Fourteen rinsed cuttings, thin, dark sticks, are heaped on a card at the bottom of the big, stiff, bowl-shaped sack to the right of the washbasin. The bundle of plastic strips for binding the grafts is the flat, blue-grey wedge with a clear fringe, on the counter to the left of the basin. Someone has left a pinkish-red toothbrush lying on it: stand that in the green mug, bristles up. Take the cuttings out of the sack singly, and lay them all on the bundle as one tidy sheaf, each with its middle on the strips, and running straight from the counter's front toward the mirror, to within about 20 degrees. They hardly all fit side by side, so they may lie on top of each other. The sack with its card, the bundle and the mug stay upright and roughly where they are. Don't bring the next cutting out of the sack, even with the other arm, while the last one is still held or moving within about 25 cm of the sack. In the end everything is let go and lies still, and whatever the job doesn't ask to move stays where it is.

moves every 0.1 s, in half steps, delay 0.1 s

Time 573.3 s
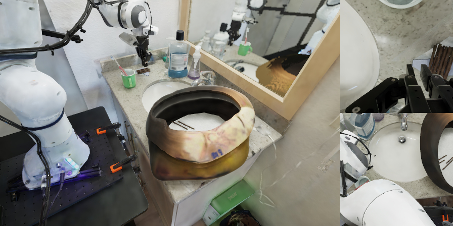C543 R470620475503600500437502578016e431496378

R508464417500468508500
R515460411500464508500
R511464422500470508500
R512462420502470508500
R513460416502468508500
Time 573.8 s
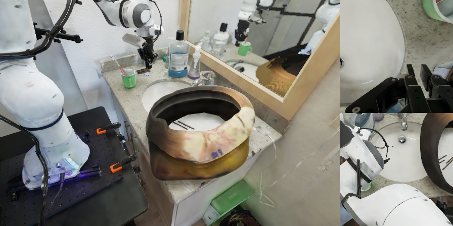C543 R477616462503600499425503566016e429491370

R518458409500464508500
R513462422499472506500
R515462422501470506500
R514462420501468506500
R521460412502464508500
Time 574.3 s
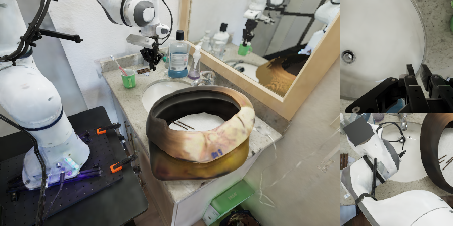C543 R484611450503600499414503551016e427488362

R513464426502472508500
R515462423502470508500
R515462422501468506500
R520460416501464506500
R512466430503472505500
